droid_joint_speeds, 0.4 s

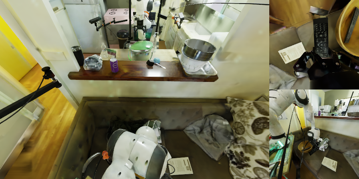R joints 11 52 -11 -130 47 176 -56, 412 -103 -120, -8 -11 -99, -23 97 -9, 53. Camera 225 -2 967, 56 35 -75, 53 -85 0

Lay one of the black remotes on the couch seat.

[-0.13, 0.39, 0.13, 0.31, -0.04, 0.12, 0.03, 0.83]
